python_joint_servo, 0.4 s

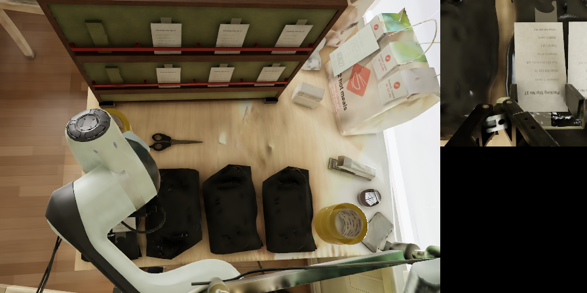R joints 28 100 83 -109 -93 82 36, 531 41 77, -23 -4 -97, -21 98 1, 56. Camera 469 -108 899, 28 -9 -96, 14 -98 13
arm.servo_j([0.481, 1.737, 1.444, -1.894, -1.632, 1.427, 0.631])
arm.gripper.move(0.056)

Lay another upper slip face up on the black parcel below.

arm.servo_j([0.314, 1.658, 1.378, -2.102, -1.736, 1.653, 0.662])
arm.gripper.move(0.088)
